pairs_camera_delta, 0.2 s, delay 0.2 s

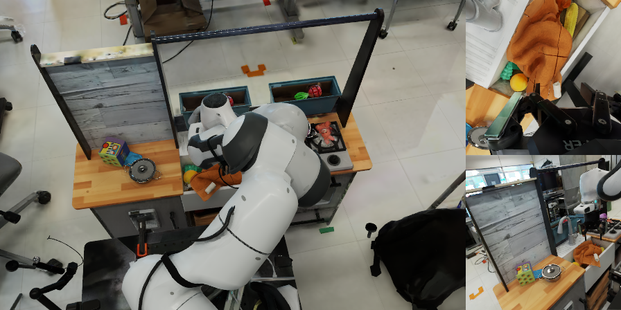R -51 40 1365, 0 56 83, 65 63 -42, 73. Camera 1271, 0 -54 -84

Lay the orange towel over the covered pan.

position x=+7 y=+2 z=+25 rotation rx=+1.3 ry=-1.1 rz=-1.4 grip=+1
